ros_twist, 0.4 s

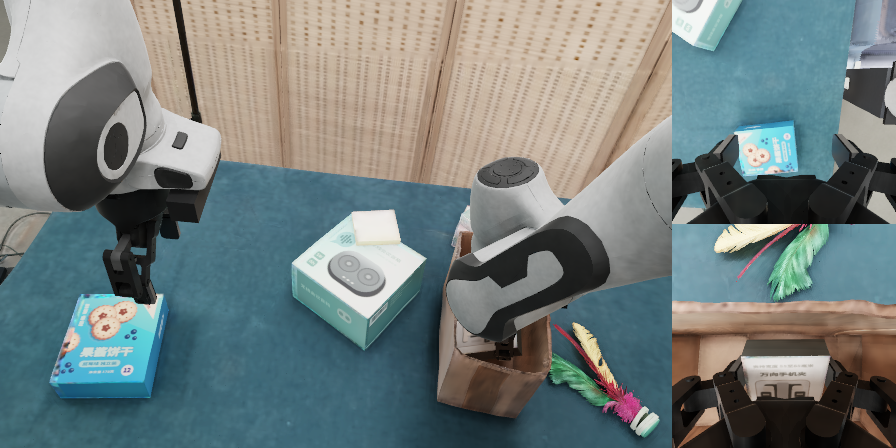R 451 -207 71, -3 -23 -97, -99 11 0, 66. L 334 254 316, 3 1 -100, -100 -1 -3, 85. Camera -39 31 803, 69 5 -73, 10 -99 3

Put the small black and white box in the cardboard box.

right_twist: {linear: {x: -0.001, y: -0.002, z: -0.001}, angular: {x: -0.01, y: -0.01, z: -0.02}}
right_gripper: {position: 0.026}
left_twist: {linear: {x: 0.000, y: 0.000, z: 0.000}, angular: {x: 0.00, y: 0.00, z: 0.00}}
left_gripper: {position: 0.085}
